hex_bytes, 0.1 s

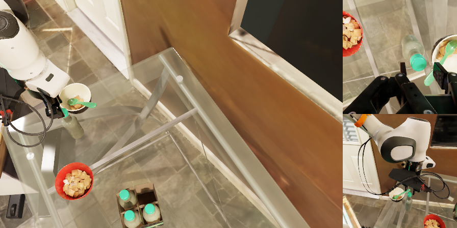R -330 775 415, -1 100 -1, -31 0 95, 44. Camera 971, 0 89 45, 100 0 0

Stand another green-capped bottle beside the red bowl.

7C47557D48008008007FD
